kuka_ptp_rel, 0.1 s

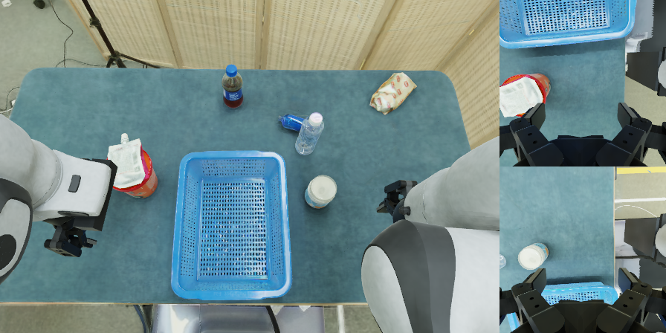R joints -1 -41 0 -153 0 112 44, 327 -251 308, 0 0 -100, -100 -1 0, 85. L joints 0 -41 0 -154 0 114 46, 331 248 303, 1 0 -100, -100 1 -1, 85. Camera 224 -19 838, 38 1 -93, 7 -100 1

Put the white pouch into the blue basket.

L: PTP_REL {A1 -0.03, A2 2.14, A3 0.32, A4 0.84, A5 0.26, A6 1.28, A7 2.02}
